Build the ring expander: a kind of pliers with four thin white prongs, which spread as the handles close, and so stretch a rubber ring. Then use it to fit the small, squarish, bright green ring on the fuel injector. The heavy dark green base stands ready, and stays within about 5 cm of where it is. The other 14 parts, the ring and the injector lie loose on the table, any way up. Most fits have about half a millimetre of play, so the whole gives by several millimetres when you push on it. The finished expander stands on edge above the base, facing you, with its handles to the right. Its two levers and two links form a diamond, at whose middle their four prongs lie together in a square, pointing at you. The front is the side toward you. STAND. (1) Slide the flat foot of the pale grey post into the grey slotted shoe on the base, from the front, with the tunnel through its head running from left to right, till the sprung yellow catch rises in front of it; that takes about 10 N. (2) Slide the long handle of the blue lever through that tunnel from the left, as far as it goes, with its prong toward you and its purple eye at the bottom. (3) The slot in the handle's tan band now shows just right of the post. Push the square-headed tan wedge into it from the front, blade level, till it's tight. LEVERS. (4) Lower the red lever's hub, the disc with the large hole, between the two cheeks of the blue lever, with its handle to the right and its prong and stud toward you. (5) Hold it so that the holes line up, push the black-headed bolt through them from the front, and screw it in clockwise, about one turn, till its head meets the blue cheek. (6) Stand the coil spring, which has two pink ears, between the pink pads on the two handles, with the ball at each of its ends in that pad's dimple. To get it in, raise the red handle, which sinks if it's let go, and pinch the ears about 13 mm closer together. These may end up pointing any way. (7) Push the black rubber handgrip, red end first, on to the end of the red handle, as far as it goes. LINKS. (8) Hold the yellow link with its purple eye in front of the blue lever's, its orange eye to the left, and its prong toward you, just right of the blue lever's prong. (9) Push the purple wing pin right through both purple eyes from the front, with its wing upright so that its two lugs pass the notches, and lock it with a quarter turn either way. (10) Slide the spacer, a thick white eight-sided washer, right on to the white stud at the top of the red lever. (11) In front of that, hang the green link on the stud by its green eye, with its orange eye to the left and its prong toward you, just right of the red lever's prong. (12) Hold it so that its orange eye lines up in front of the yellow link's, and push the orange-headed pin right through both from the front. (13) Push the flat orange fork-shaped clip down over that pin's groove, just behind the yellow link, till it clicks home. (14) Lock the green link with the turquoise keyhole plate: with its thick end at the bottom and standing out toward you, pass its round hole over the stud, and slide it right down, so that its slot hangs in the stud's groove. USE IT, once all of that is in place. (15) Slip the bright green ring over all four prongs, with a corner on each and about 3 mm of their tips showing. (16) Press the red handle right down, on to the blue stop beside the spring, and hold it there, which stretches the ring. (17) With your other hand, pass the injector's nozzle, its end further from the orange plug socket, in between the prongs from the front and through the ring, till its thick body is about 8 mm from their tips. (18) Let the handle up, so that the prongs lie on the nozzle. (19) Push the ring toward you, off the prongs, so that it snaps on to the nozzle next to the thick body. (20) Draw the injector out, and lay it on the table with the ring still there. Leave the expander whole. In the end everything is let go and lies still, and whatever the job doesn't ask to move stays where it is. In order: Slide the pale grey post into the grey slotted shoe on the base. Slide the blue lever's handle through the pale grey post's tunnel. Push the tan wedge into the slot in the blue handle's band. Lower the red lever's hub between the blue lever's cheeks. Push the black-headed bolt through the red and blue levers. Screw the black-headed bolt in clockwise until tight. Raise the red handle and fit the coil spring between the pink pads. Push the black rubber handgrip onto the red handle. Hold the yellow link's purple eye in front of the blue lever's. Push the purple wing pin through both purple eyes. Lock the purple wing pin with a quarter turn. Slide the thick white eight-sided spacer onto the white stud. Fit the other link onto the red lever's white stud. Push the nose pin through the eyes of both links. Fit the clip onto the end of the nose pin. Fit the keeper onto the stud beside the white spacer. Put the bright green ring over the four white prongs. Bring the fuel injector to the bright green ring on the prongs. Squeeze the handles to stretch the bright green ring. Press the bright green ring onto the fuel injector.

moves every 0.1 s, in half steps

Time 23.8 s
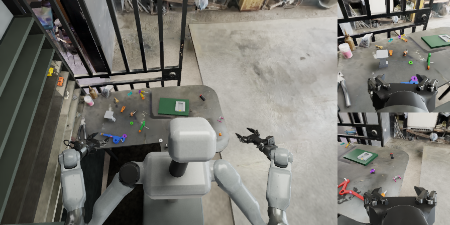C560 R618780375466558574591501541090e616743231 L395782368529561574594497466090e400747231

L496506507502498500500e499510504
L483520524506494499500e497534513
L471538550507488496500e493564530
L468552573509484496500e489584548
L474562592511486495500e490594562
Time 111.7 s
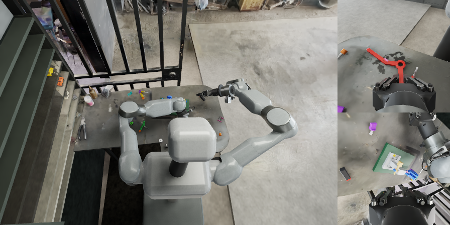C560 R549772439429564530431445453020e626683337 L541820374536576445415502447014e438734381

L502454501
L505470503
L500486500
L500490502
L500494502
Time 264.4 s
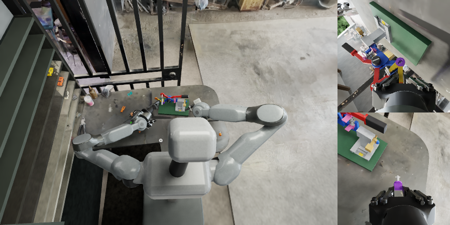C560 R560791413518588544587465535023e616677345 L482796445545533583432572508014e380748334

R500490500
R500490502e487478489
R500490500e483474488
R503486503
R500488502
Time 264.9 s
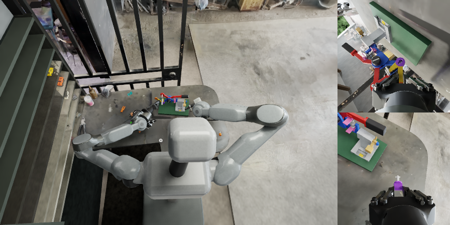C560 R560788413517588544587465535023e614673343 L482796445545533583432572508014e380748334

R500490502
R500490502e485478489
R500490502e480474486
R503488503
R500492502
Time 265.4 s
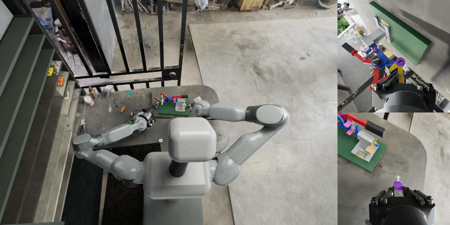C560 R560786413517588544587465535023e612669341 L482796445545533583432572508014e380748334

R500496502
Re493490496
Re493490496
hold
hold
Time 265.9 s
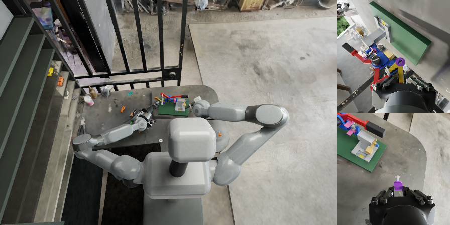C560 R560786413518588544587465535023e611669341 L482796445545533583432572508014e380748334

hold
R494504499500500502490e500502502
R472520496498500511490e503512514
R443542493496498519490e506526527
R415558489495498530490e510542541
R391570482491500539490e514558550
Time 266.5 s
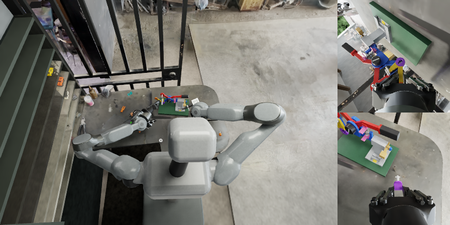C560 R546794413502590543592481535023e612675346 L482796445545533583432572508014e380748334

R372574479488500546490e517574556
R359570476490502554490e520588557
R352562475489506558490e521600555
R354550475490510562490e522610548
R361534483490514564490e524618540
